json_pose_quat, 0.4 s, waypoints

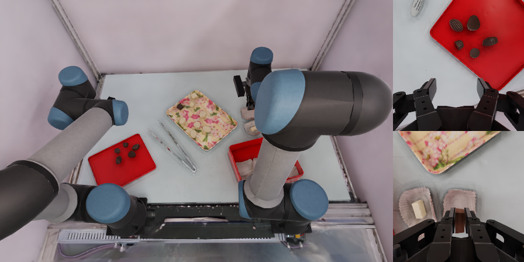R 460 -205 85, 1 0 -100, 99 13 1, 13. L 334 408 144, -1 1 -100, -94 34 1, 59. Camera -189 2 960, 51 3 -86, -1 -100 -4
{"right": {"position": [0.460, -0.205, 0.085], "rotation": [0.002, 0.660, 0.751, 0.002], "gripper": 0.013}, "left": {"position": [0.334, 0.408, 0.144], "rotation": [0.001, 0.576, -0.817, -0.004], "gripper": 0.059}}

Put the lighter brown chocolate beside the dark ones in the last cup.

{"right": {"position": [0.461, -0.206, 0.038], "rotation": [-0.001, 0.637, 0.771, 0.000], "gripper": 0.000}, "left": {"gripper": 0.060}}
